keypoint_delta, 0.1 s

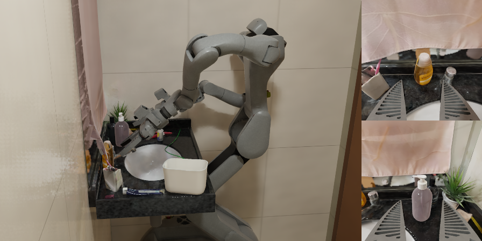R -230 703 1928, -91 42 -5, -6 0 100, 92. L -257 728 1630, -76 65 -8, -9 1 100, 90. Camera 836, 0 34 94, 100 0 0

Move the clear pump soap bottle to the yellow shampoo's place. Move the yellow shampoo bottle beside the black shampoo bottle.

R499501500500500495500500504 L496499504496497503498497494
